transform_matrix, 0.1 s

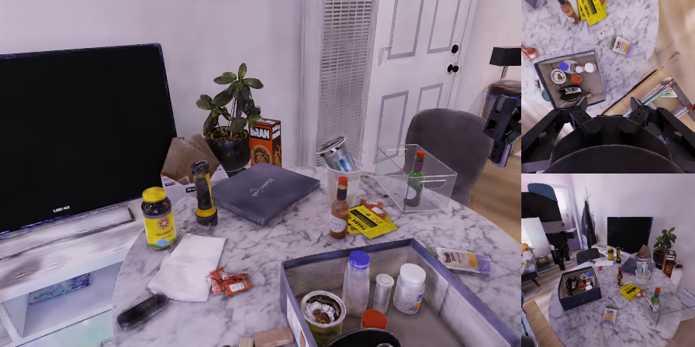R 325 3 366, -1 2 -100, -66 -75 0, 85. Camera 265 604 582, 66 -60 -44, -69 -73 -3
matrix: 0.748 -0.663 -0.010 0.325 -0.663 -0.748 0.015 0.003 -0.018 -0.005 -1.000 0.366; gripper: 0.085

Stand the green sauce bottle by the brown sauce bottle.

matrix: 0.748 -0.663 -0.010 0.329 -0.663 -0.748 0.015 0.000 -0.018 -0.005 -1.000 0.367
